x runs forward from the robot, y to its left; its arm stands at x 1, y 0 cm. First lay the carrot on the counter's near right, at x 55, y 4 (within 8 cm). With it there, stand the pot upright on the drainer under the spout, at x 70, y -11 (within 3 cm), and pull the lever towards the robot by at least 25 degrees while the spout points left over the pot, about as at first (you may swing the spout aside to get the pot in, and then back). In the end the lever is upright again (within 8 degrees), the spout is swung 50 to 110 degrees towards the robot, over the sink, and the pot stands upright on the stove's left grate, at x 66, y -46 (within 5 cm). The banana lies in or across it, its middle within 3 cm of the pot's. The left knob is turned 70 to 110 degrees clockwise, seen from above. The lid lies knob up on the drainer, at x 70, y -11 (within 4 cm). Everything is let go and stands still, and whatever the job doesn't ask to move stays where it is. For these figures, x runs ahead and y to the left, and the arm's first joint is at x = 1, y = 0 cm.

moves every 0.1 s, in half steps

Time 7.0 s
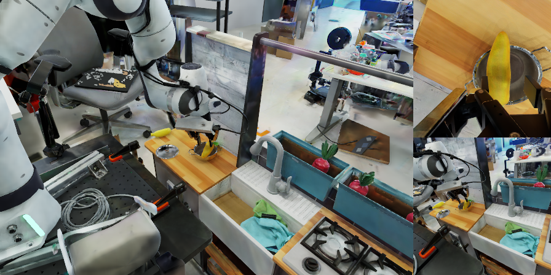C536 R497671473513599509405509529044e444521410

R512538514
R511530512
R509526510
R509524510
R506522509
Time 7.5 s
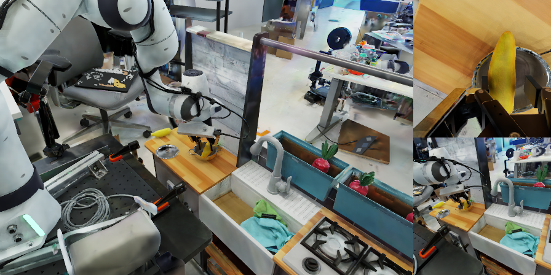C536 R498677474513599510405509529044e445526412

R506518509
R506516509
R506516507
R506512507
R503508505
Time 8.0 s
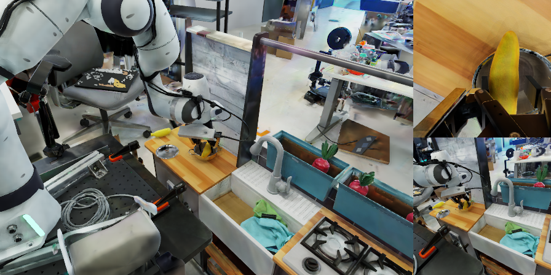C536 R499680475513599510405510529044e446529413

R503504505
R503500505
R503500505
R501500504
hold
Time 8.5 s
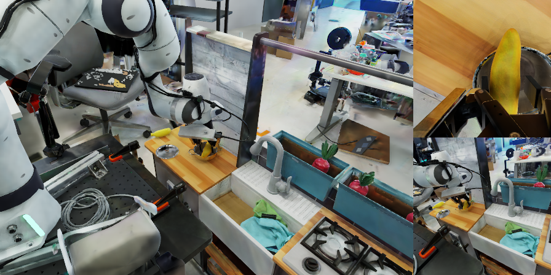C536 R499680475513599510405510529044e446529413

hold
hold
hold
hold
hold
R500498500500500500460
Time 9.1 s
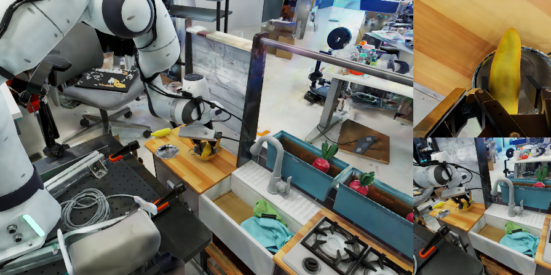C536 R499680475513599511405510529044e446530413

R500498500500500500460
R500498500500500500460
R500498498500500502467
R500498498500500502476
R500498498500500502476
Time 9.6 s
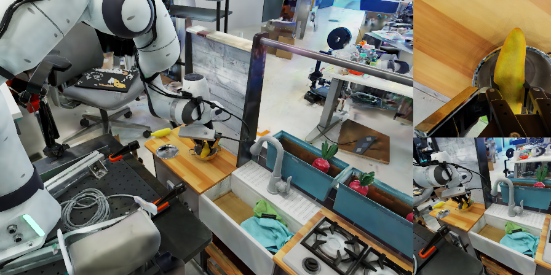C536 R499680475514598511405510529023e446530413

R498474499500500502476
R498448499
R497416478500506502490
R491388457499512502490
R483404405499524502490
R475428364497534505490
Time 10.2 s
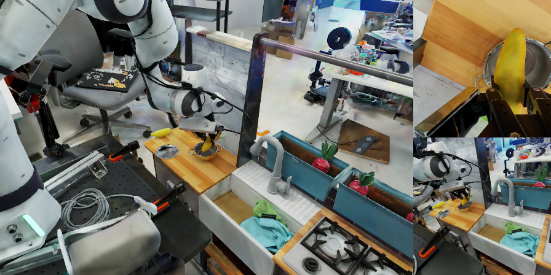C536 R501669472516598511407511534023e445521410

R468472339497542505490
R465504334499544504490
R468544378501534504490
R473574424503524503490
R482576467502514501490
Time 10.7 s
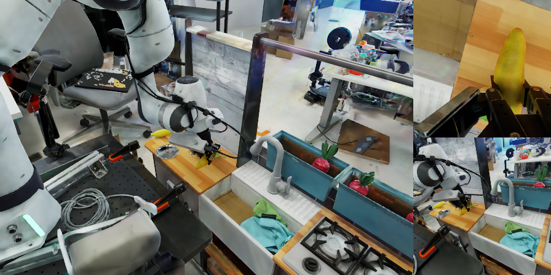C536 R497674448516599507414510550023e445516407

R491576490502510501490
R498558500502508500490
R506540507502506500490
R509522510504506499490
R507510511504506499490
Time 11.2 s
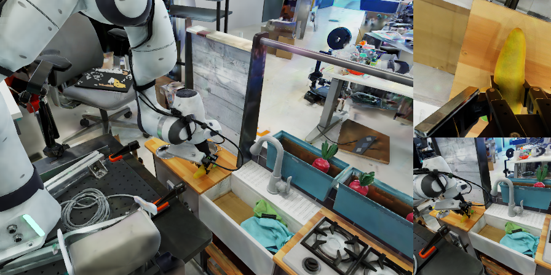C536 R496683447515599506414510551023e447523409

R506504509502506500490
R503502505502506500490
R503504503502506500490
R501504504502506500490
R501504504
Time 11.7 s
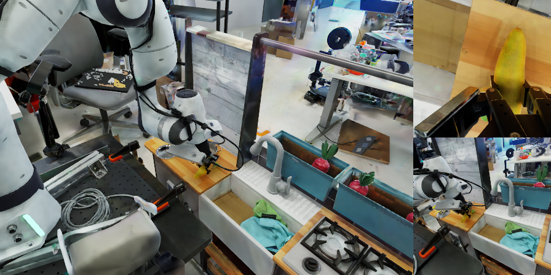C536 R497683447516599507415510552023e447524409

R499504504
R499502504
R497500505
R499500502
hold
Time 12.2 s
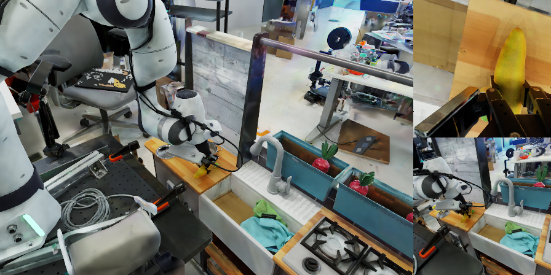C536 R497683448516598507416510553023e447524409

hold
hold
R500498498500500500522
R500498498500500500522
R500498498500500500523
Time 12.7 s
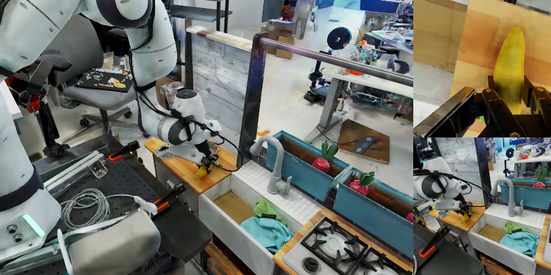C536 R497683448516598507416510553034e447524409

R500498498500500500516
R495474497500500500507
R490448494
R480414503504510501500
R467382510509518504500
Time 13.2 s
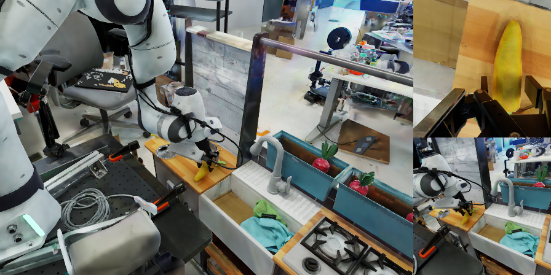C536 R497679449517598509417509555045e446521409

R447366536520540505500
R430364557531558507500
R412380576528576505506
R399400583520588505506
R397436581505590503511
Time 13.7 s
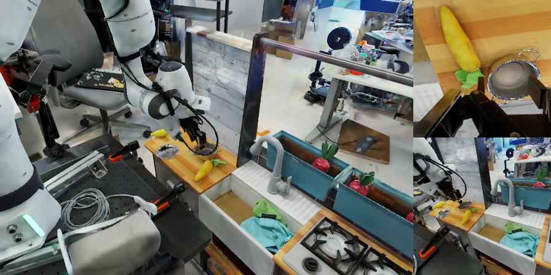C536 R488660463521596517447497585052e433508410

R400462578492586502506
R431490552490562502505
R467508533492540502500
R503518505494520501500
R527522483492512502500
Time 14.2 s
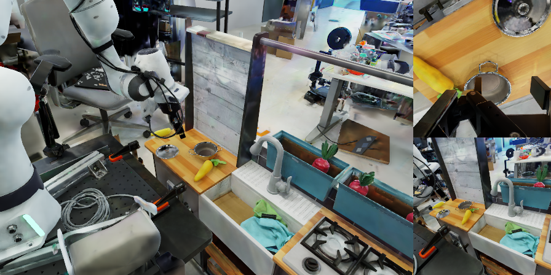C536 R474657474524597508476498597058e409508421

R530514480494506501500
R516508488495504503500
R505504495497502505500
R501504496497502505500
R501504496
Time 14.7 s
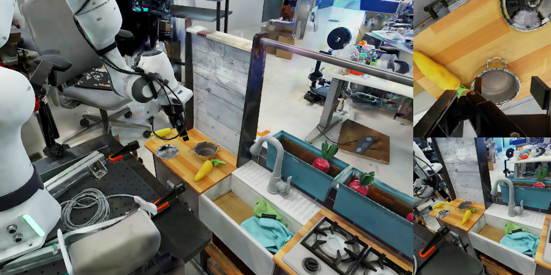C536 R477659472525597506478499598058e410509422

R501502498
hold
hold
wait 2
R504522501
R509542502
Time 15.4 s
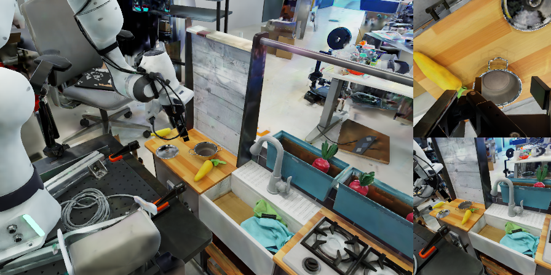C536 R477659471523597505479500598058e411510422

R516568506
R523584509
R524576513
R524572515503496495500
R522562515503496495500
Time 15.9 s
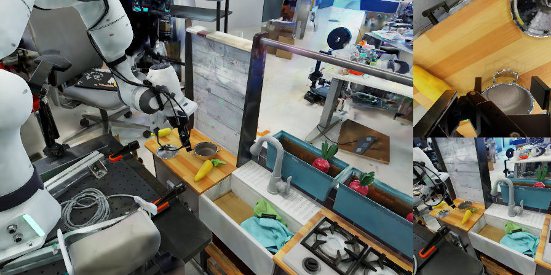C536 R479671471522598503480501598058e416519426

R519552518503496495500
R516540517503496497500
R514532515505496497500
R514526513505496497500
R511522512505496497500
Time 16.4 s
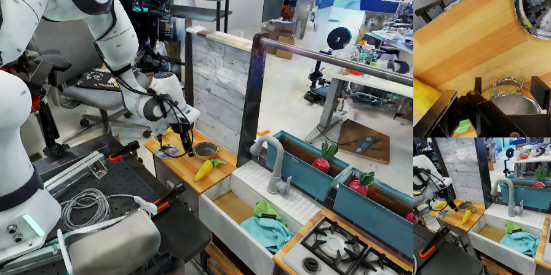C536 R481679472522598503480501598058e418526428

R511520512503496497500
R511520512503494495500
R509514510503494495500
R506514509503494495500
R508512508503496497500
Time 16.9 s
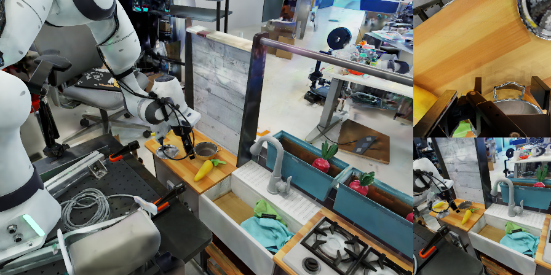C536 R482682472522598503480502598058e419529429

R506508509503496497500
R506504509505496497500
R506502507503496497500
R504500507503496497500
R504500507503496497500
R503500505503496497500
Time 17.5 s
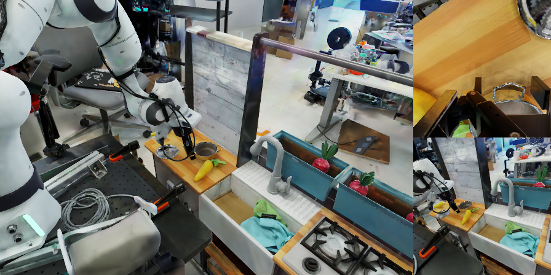C536 R483683473522597503480501598058e420530429

R503500505503496497500
hold
hold
hold
hold
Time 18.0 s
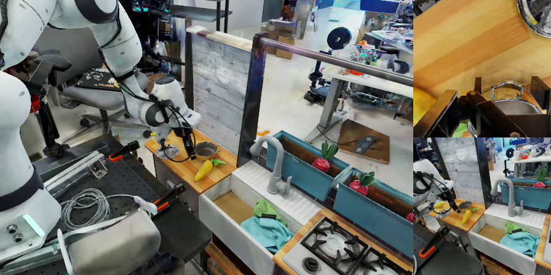C536 R483683473523597505478500598058e420531429

hold
hold
R498498499500500500460
R498498499500500500460
R498498499500500500460
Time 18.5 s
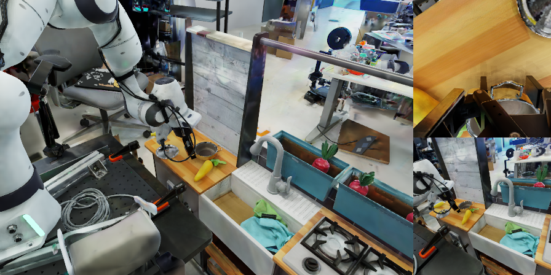C536 R483683474523597505478500598042e420531429

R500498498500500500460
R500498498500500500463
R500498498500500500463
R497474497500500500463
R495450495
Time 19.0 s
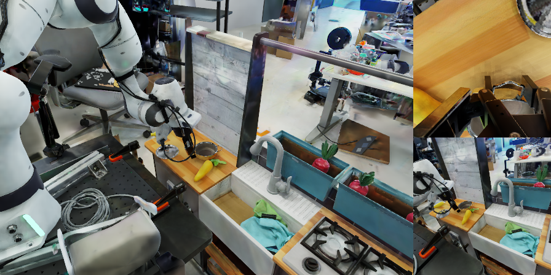C536 R483683474524597505478500598037e420530428

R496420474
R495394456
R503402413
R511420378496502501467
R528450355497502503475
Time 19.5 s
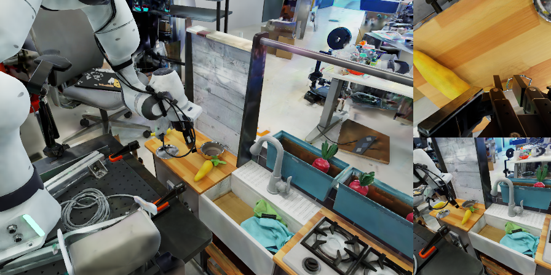C536 R485672467525597506478499598017e421519424

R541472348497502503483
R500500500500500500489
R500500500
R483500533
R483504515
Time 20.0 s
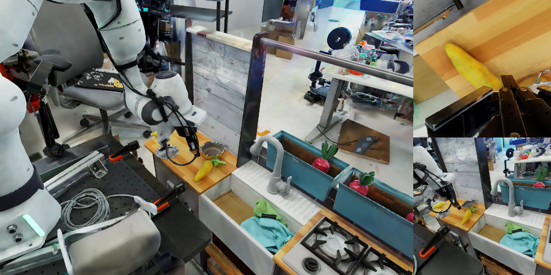C536 R489670456524597506477500597000e427515419

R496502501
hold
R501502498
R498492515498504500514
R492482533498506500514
